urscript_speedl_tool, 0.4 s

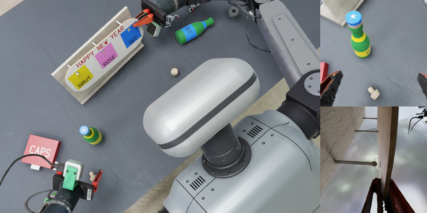R -74 850 482, -75 -24 -62, 66 -25 -71, 3. L -216 874 30, 19 71 68, 96 0 -27, 84. Camera 1064, 0 97 24, 100 0 0

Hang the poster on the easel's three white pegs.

speedl(in_tool([-0.001, -0.021, 0.002, 0.00, 0.00, 0.00]), a=5) # right
rq_move(255) # right
speedl(in_tool([0.000, 0.000, 0.000, 0.00, 0.00, 0.00]), a=5) # left
rq_move(0) # left
